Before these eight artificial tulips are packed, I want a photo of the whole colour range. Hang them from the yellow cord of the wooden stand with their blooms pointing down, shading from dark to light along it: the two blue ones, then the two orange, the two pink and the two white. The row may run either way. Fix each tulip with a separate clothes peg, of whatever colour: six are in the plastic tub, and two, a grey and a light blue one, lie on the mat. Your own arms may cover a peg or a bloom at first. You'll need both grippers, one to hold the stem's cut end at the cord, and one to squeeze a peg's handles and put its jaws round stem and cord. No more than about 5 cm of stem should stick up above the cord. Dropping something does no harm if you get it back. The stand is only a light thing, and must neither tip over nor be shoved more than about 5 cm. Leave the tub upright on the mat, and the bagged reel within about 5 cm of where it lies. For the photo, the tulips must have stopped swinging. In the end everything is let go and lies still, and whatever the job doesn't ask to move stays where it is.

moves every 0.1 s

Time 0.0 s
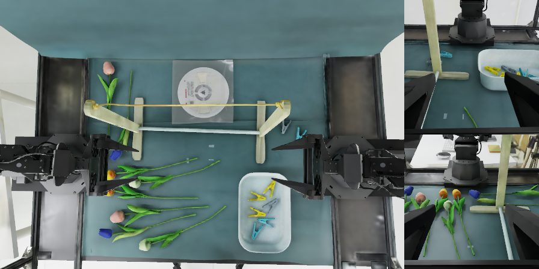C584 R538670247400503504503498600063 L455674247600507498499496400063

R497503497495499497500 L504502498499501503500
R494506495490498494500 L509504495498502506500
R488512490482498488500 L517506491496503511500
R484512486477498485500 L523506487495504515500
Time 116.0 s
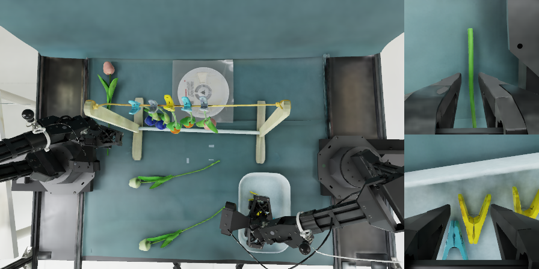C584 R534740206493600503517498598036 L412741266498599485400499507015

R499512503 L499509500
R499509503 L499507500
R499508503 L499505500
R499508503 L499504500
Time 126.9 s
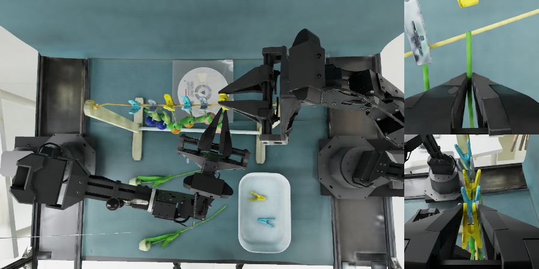C584 R506619276406533504507506600013 L508646276525481595597504475002

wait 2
R499502500
R497502501 L500498500
R496504501 L500498500
R497505502
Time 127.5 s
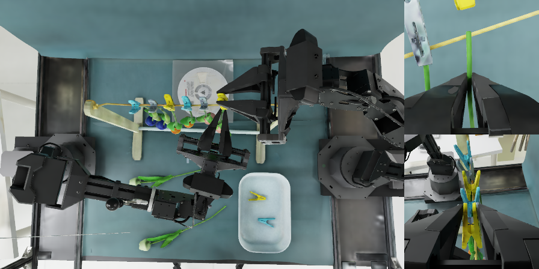C584 R505619276406532504507506600013 L508645276525481595597504475002

R499508501
R500512501
R502514501
R503513500
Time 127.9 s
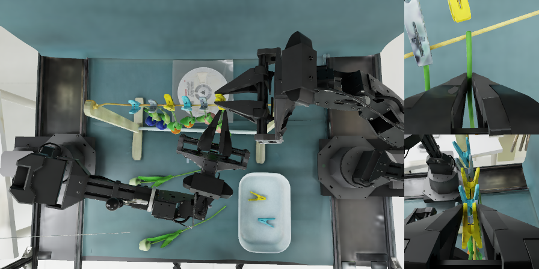C584 R504622276406532504506506600013 L508645276525481595597504475002

R504510500500501500500
R505511501
R505511500
R505512500499501500500
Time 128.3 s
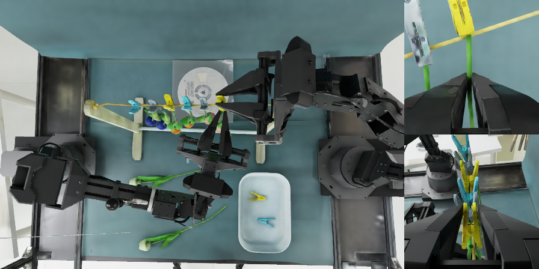C584 R505625276405532505507505600013 L508645276525481595597504475002

R505510500
R504508500
R504507500
R503505500
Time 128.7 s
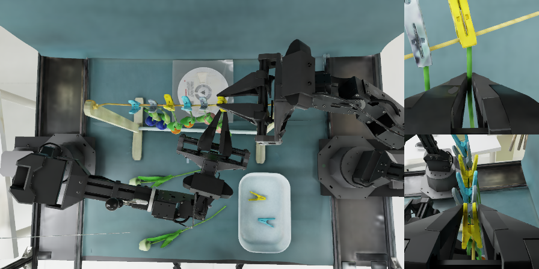C584 R505626277405532505507506600013 L508645276525481595597504475002

R503504500
R503504500
R503503500
R503503500
R502503500
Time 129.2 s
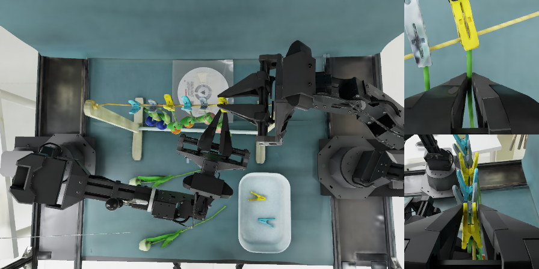C584 R506627276405532505507506600013 L508645276525481595597504475002

R502502500
hold
hold
hold
hold
